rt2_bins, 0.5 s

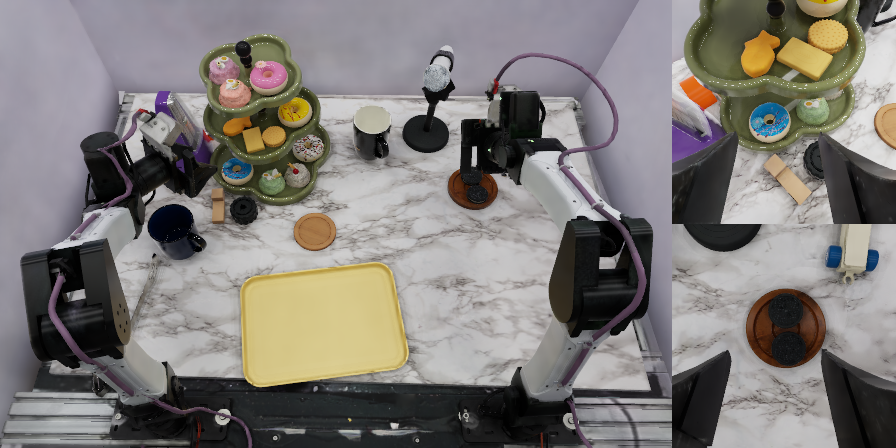R 477 -276 131, 71 4 -71, 5 -100 0, 75. L 445 283 171, 77 -61 -21, -62 -78 0, 67. Camera -165 16 955, 51 0 -86, 1 -100 0

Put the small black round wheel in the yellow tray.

0 128 128 128 128 128 128 33 120 105 92 151 160 145 40
